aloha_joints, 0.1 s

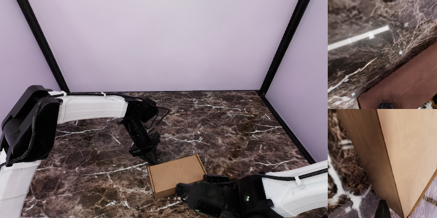R joints 82 93 41 -18 40 -17, 169 -129 33, 68 12 -72, 73 -10 68, 0. L joints -43 129 99 -60 36 -34, 247 39 42, -40 -43 -81, -5 -87 49, 0. Camera -87 1 580, 76 0 -65, 0 -100 -1
[-0.743, 2.245, 1.725, -1.052, 0.620, -0.586, 0.00, 1.432, 1.620, 0.712, -0.311, 0.702, -0.303, 0.00]

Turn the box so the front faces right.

[-0.766, 2.143, 1.556, -0.879, 0.615, -0.746, 0.00, 1.312, 1.530, 0.593, -0.059, 0.533, -0.639, 0.01]
